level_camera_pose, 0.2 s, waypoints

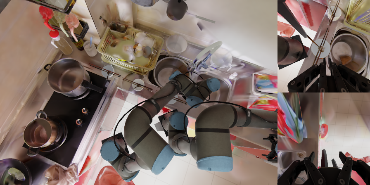R 738 947 -82, -4 100 -2, -31 -3 -95, 88. L 306 1057 281, -32 94 12, 3 -11 99, 13. Camera 1171, 0 97 26, 100 0 0
R684737229496600498469497405088 L576764320468594512503489599013

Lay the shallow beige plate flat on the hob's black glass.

L569758332477597509466483592013
